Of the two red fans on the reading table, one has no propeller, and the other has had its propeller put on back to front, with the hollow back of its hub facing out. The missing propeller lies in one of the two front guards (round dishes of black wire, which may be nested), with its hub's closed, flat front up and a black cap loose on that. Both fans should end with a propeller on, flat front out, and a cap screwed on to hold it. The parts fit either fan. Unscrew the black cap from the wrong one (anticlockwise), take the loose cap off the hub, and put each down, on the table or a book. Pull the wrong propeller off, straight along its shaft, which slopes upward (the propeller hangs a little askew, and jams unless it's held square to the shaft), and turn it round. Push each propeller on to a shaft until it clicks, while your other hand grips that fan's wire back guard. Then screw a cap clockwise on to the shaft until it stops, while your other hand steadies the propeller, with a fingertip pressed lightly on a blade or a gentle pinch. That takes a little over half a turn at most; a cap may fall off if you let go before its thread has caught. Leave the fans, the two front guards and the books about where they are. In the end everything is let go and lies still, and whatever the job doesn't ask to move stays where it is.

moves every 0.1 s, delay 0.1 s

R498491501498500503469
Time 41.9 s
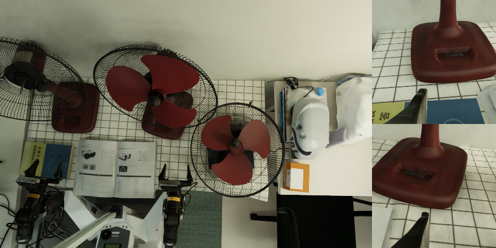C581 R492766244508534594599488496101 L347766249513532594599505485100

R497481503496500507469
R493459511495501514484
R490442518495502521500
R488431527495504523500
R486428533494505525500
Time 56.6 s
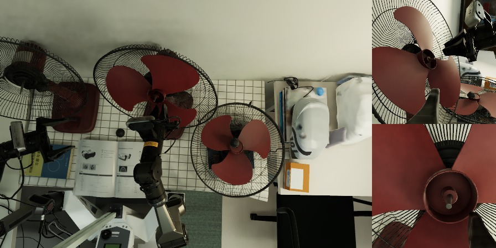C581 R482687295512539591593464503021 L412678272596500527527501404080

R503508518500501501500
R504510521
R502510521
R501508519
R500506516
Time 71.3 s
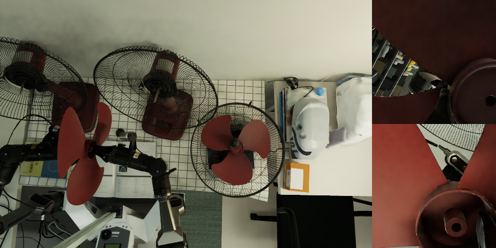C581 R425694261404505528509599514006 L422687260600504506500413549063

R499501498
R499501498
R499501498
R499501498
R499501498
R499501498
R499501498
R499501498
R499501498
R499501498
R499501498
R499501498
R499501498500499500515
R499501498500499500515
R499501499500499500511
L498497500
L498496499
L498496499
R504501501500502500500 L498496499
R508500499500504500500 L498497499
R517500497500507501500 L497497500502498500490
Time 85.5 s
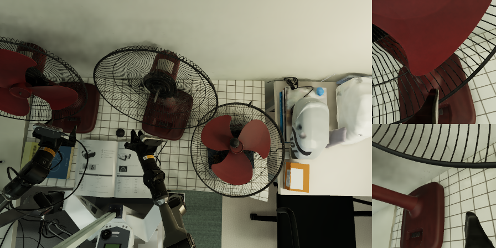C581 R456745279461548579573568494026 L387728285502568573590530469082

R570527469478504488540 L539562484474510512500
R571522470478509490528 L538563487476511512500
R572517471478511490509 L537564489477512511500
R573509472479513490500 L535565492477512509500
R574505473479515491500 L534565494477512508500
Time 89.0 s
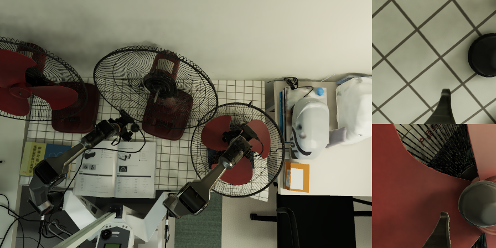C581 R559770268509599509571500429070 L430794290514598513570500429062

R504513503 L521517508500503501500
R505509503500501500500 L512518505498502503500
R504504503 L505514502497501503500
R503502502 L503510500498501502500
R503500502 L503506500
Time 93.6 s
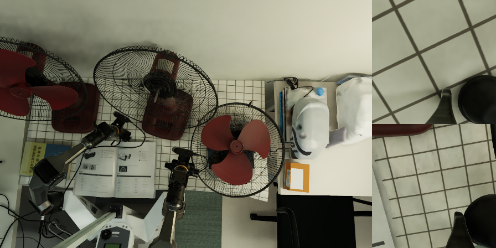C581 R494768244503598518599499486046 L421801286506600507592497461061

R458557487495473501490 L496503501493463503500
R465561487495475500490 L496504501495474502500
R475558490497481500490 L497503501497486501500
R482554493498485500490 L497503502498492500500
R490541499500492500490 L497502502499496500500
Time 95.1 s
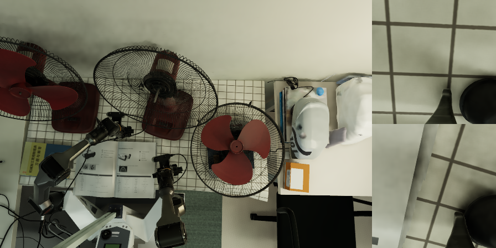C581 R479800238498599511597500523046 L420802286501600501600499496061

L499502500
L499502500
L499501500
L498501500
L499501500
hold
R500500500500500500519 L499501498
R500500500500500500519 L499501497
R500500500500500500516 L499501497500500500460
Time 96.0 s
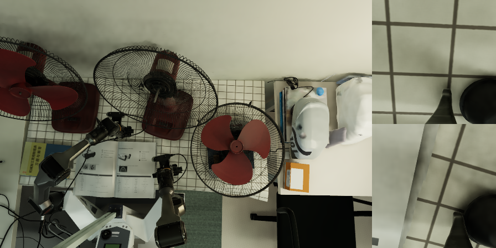C581 R479801238498599511597500523062 L420802286501600501600499496061

L498501497500500501460
L501501497500500500460
L502501496500500500460
L503501496500501500460
L502501497500501500460
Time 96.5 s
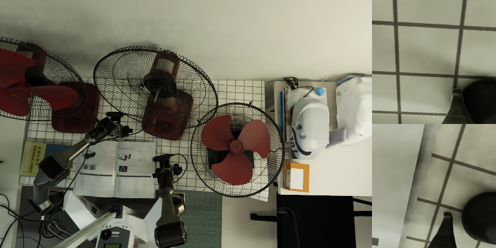C581 R479801238498599511597500523064 L419802287501600501600499497045

L502501497
L502501497
L502501497
L501501497
L501501498
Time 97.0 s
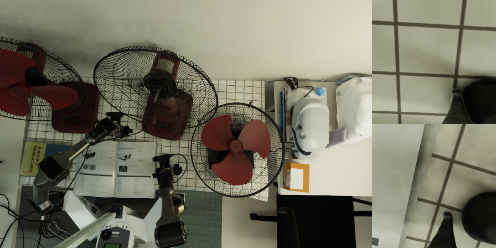C581 R479801238498599511597500523064 L419802287501600502600499497045

L501501498
L501501498
L501500498
L501500498
L501500498
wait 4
R500495500 L500494500
R500490499 L500488500
R498478499 L498471496504495501490
R496468501501500501500 L495452495508490501490
R485464510504500505500 L489430495517481500490
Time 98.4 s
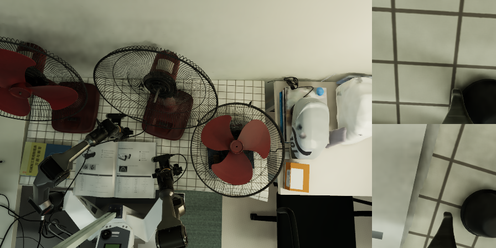C581 R479796238497599512597500524064 L419800282498600501600502500045

R474464517507500509500 L483414498524475499490
R457466528511500515500 L475407503528473496490
R446466537514500519500 L470407507529474493490
R439465541516500521460 L463409513527477491490
R436463543518500522460 L459411517526479489490
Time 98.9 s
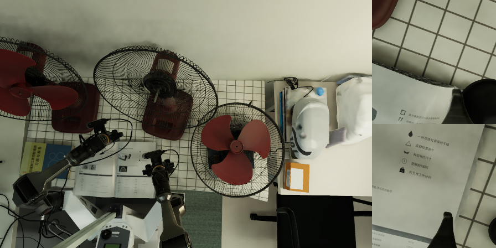C581 R462783248478594525595515526049 L411769280497595531595493531045

R436460542518501522460 L455412519525482489490
R437458542519502523471 L452413520525484488490
R439455542519503523485 L448414520525485489490
R440452542520505523500 L446414519525485489490
R442449542520508522500 L444414517526484489490
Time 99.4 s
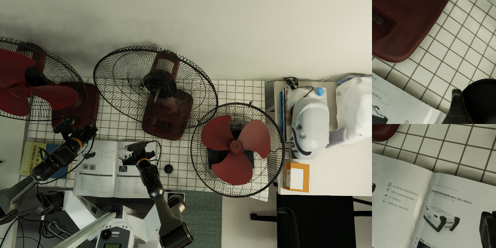C581 R437768264453575547588537530000 L396739286501582557585469543045

R444447542519510522500 L443414515526484489490
R447444543517513522500 L442413514528483489490
R448442543516515523500 L442412513529483489490
R450440542515518523500 L442409511531483489490
R454440542514520521500 L442408509533484489490
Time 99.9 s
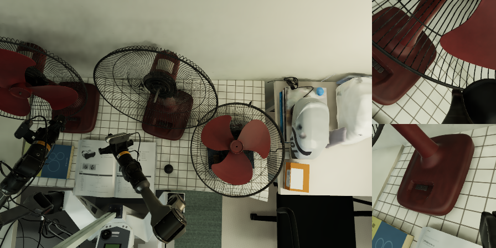C581 R413749281444545569579556527000 L377712291496562579570446546045

R459439540513523520500 L448418508530487490490
R462437537513525520500 L454429507526489492490
R471447530511524517500 L467448506519493495490
R479457524508523514500 L477462505514495496490
R488472516505515508500 L483470502510497497490
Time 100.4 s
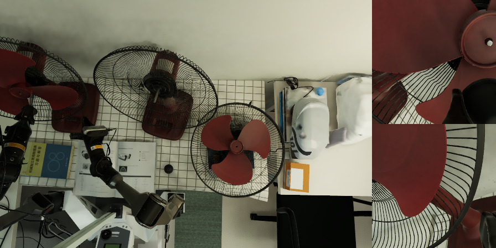C581 R397729295462521590569571513000 L365695295490542590560431539045

R494483511503509504500 L486473499509498498490
R498489506502504502500 L487474498508498498490
R499490503 L488475497508498498490
R500491501 L488475497508498498490
R500490501 L488475497508498498490
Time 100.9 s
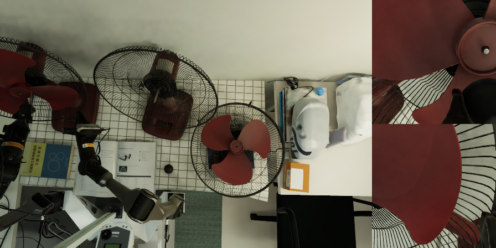C581 R395727298469519593568573508000 L364694295489540591560430538045

R500491501 L490479497506498498490
R499491500 L493485497504499499490
R499492500 L496493499
R500494500 L498498500
R500496500 L500500500
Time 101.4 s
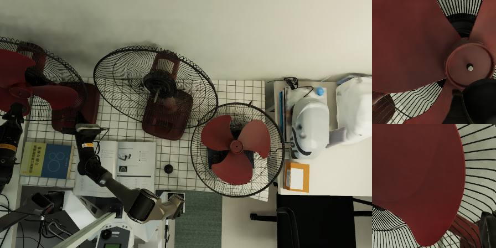C581 R395726299469518593568573508000 L361688295488535593557426535045

R500497500
R500497500
R500498500
hold
hold
R499499504
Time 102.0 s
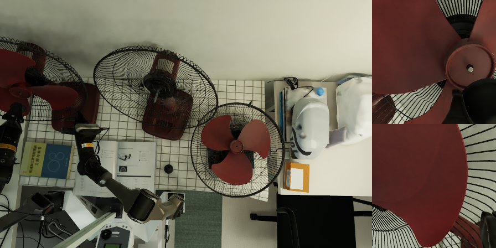C581 R395725299469517594568573509000 L361688295488535593558426535045

R497499507
R494500513
R493505518
R493508520
R493510518
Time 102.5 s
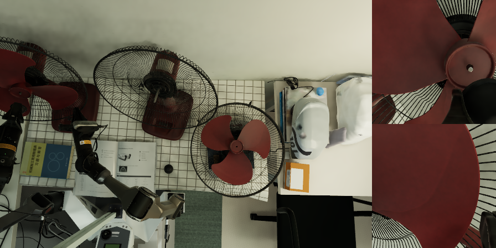C581 R394723303470515594568573510000 L361688295488535593558427535045

R493510515
R494510513497499500500
R495509510
R496509507
R497508504498499500514
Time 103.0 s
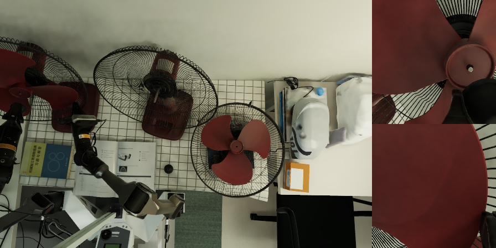C581 R392724308471515594568573509000 L361688295488535593558426535045

R498508502498499500513
R497507501498498500509
R496504499
R495505499
R495504498
R495504498
R495504498
R495504498
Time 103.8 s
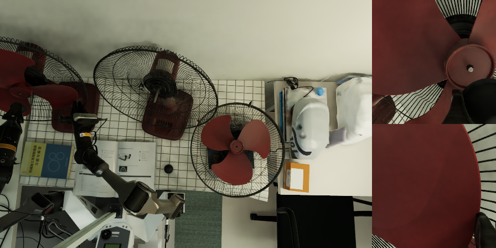C581 R393725309472516595568573508011 L361688295488535593558426535045

R496503499
R496503499
R497503499
R498503499
R498503499
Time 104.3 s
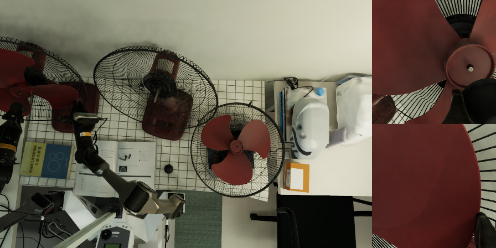C581 R393725309471516594568573508011 L361688295488535593558426535045

R498502499
R498502499
R498502499
R498502499
R498502499
R498502499
R498502499
R499502500
R499502500
R498502499 L500501503
R499502499 L499502506
R499502500 L498505513
R498502499 L498507520
R498502499 L500510525
R499502499 L501513527
R499502499 L502512524
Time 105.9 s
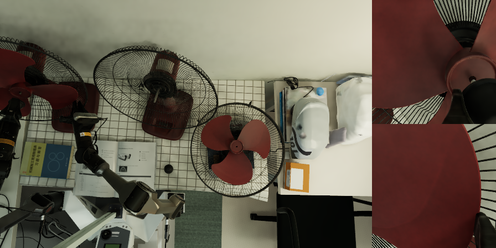C581 R393725309471516594568573508011 L359689301488535593557426535045

R499502499 L502510520
R499502499 L502508516
R499502500 L502507515
R499502500 L502506513
R499502499 L502506513
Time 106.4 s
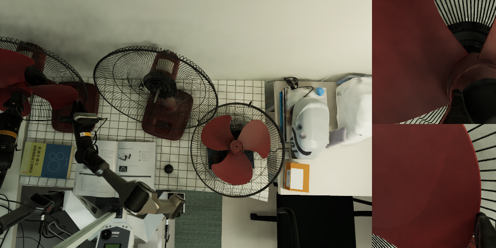C581 R393725309471516594568573508011 L358691306488535593557426535045

R499502499 L503506511
R499502500 L503505509
R499502500 L503505507
R499502499 L502505506
R499502499 L503504506
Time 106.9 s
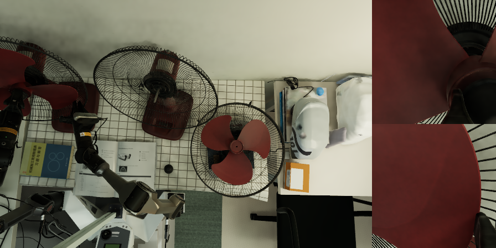C581 R393725309471516594568573508011 L358692308488535593557426535045

R499502499 L503504506
R499501500 L503503504
R499502500 L503503503
R498502499 L502502502
R499502500 L502502502
L502502502
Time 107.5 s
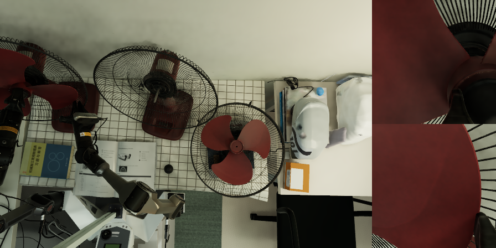C581 R393725309471517594568573508011 L358692308488535593558426536045

L502502502
L502502501
L501502501
L501502501
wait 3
L501501501499501503505
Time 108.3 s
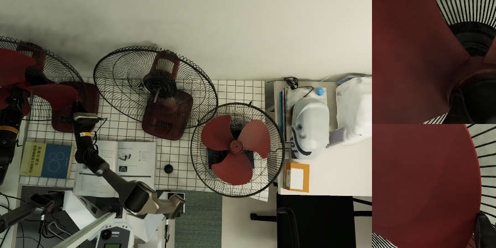C581 R393725309470517594567573508011 L358692309488535593557426535045

L501501501499503507500
L500501502498506515500
L501501502497508521500
L501501502496510528500
L501501502495512532500
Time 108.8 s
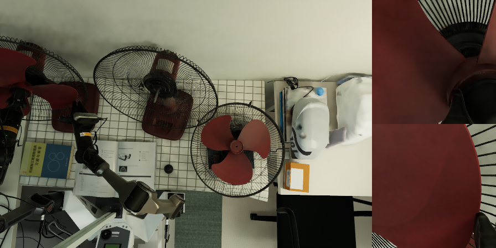C581 R393726309470517594567573508011 L358692309489535593574440531045

L500501502495514540500
L501501502494516546500
L501501501493518552500
L500501501493520557500
L500502501492521559500
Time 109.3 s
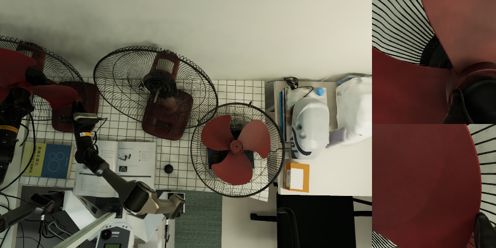C581 R392726309470517594567573508011 L359692309490535593599499511045

R501498500 L500502501492521560500
R501498500 L500502501492521560500
R501498500 L499503501492520560500
R502498500 L498503500493520559500
R502498500 L498503501493520560500
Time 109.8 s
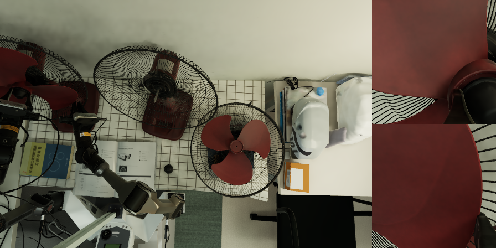C581 R392726309470517594568573508012 L360692309491535593568571479043

R502498500 L498503501492520560500
R502498501 L497503500492520560500
R502498501 L496503500493520561500
R502498501 L495503500493520561500
R502498501 L491502500493519560500
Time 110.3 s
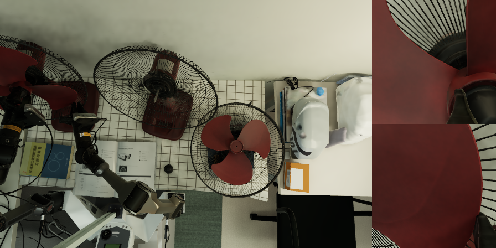C581 R392726309469517594568573509012 L362694310493537593494593463040

R502498501 L488501499494518560500
R502498501 L485500499494517559500
R502499501 L483498499495515557514
R502499501 L482496499497511545500
L482494499498507534493
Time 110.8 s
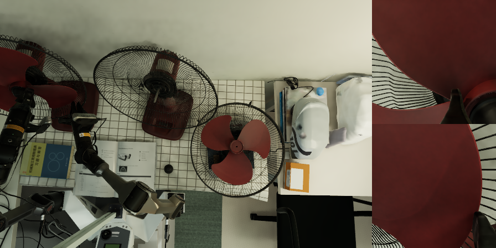C581 R391726308468517593568573510013 L364696310495539592419552473053

L481493499500502521487
R502500501 L483490499502499512493
R502500501 L486488499503498506500
R502500501 L486487499504497504500
R502500501 L486487499504497504500
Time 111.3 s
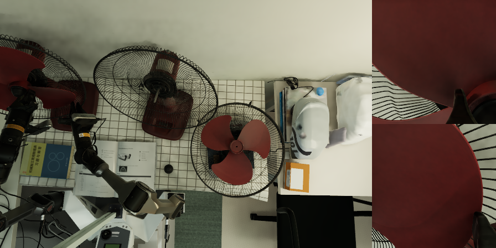C581 R391726308468517593568573510013 L362698309493541591411539475041

L486487499504497504500
L486487499504497504500
L486487499504497504500
L486487499504497504500
L486487499504497504500
L486487499504497504500
L486487499504497504500
L486487499504497504500
L489490499503498503523
L492493499502499502523
L492497498500498502512
R501500500 L491502496498497501500
R503499493500501500487 L490498489498496502500
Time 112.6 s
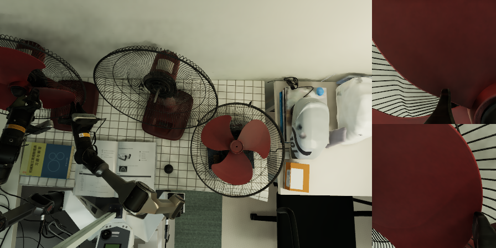C581 R391726308468517593568573509013 L365696310496539592411540479063

R505498487500501500487 L490495482499496502500
R510497476499500501500 L485488474499495503500
R513495467498499501500 L481481468501495503500
R524502464492496504500 L479478470502495502500
R536510467486494506500 L480480475502495502500
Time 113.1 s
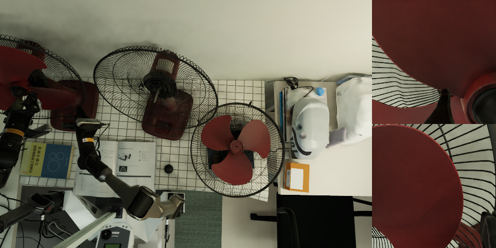C581 R398725300469520593568573507000 L363693304493538592410537478063

R549516467480492512500 L484487482501496502500
R557519467478490516500 L487491486501496501500
R562514466482490518500 L488491488501497500500
R563509466486490518500 L489492489500497500500
R563506466492492514500 L489493489500497500500
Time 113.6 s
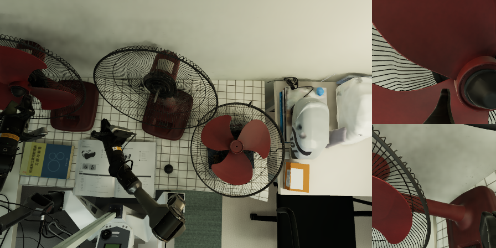C581 R426730288457535584552585491000 L361692303491537592409536477063

R563504466497493510500 L489493489500497500500
R562509467500495502500 L491494491
R560515467500497496500 L494495494
R558526468496499488500 L497497498
R558534470493501483500 L499499499
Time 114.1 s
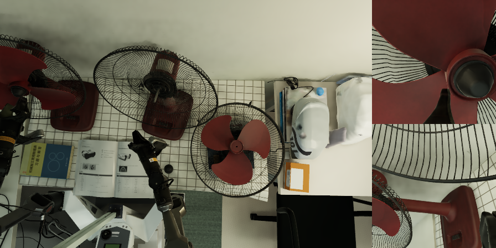C581 R457734277456534583549587490000 L359690300489538592410536475063

R560538473487504480540
R562540475483507479540
R565535477478510480540
R569531479476513481540
R573519482474516485534
